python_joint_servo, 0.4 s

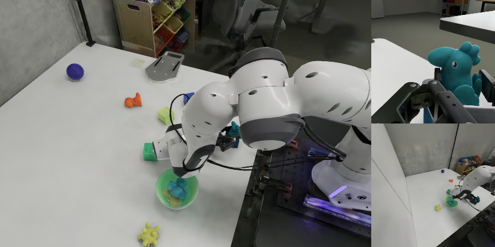R joints 28 69 -23 -96 -18 91 -25, 359 -129 79, -73 -67 -15, -68 73 1, 50. Camera 312 545 889, 24 -61 -76, -93 -36 0
arm.servo_j([0.495, 1.210, -0.398, -1.680, -0.318, 1.584, -0.437])
arm.gripper.move(0.050)

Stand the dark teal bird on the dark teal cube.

arm.servo_j([0.494, 1.213, -0.398, -1.675, -0.318, 1.578, -0.437])
arm.gripper.move(0.017)
